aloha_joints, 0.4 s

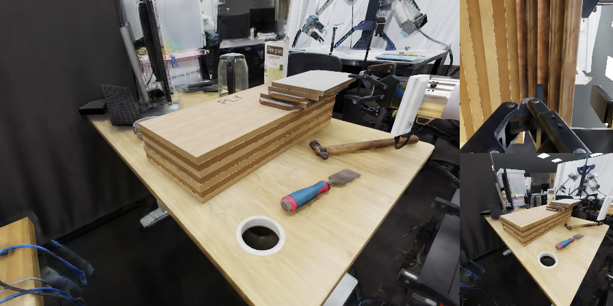R joints 1 8 -38 -164 138 94 -80, 472 -153 186, 100 9 -1, 2 -2 100, 55. Camera 164 513 357, 70 -51 -50, -61 -79 -4
[0.012, 0.141, -0.670, -2.867, 2.402, 1.644, -1.396, 0.62]

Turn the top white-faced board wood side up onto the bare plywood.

[-0.014, 0.129, -0.698, -2.888, 2.335, 1.612, -1.416, 0.61]
